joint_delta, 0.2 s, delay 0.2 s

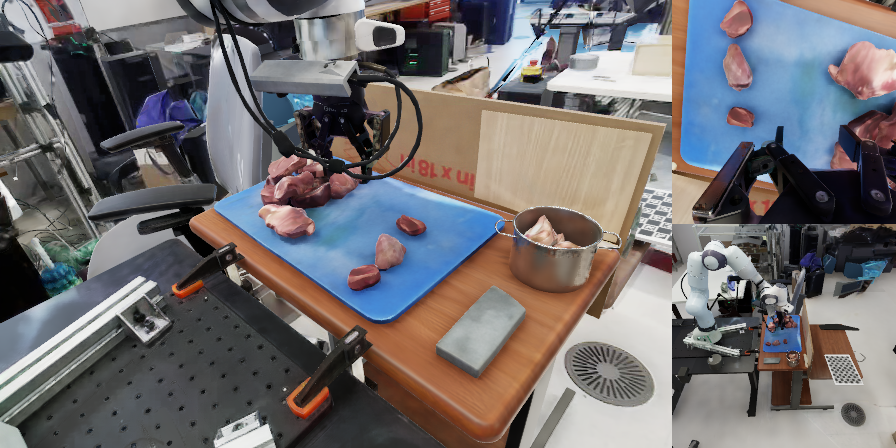R joints 5 17 1 -131 -4 148 -7, 529 64 95, -1 -1 -100, -28 96 -1, 63. Camera 169 -349 358, 52 66 -54, 73 -67 -11

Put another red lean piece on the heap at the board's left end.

R431448508444510511312501
